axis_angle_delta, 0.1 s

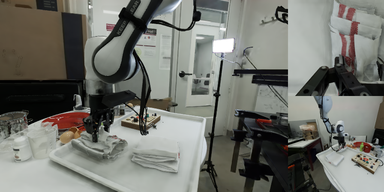R 665 119 55, 2 -2 -100, 5 100 -2, 48. Camera 329 489 303, 40 -90 -18, -91 -41 2

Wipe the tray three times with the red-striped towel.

position: -0.2 1.7 -0.6; rotation: 0.45 0.51 -0.74 2.1; gripper: 0.8
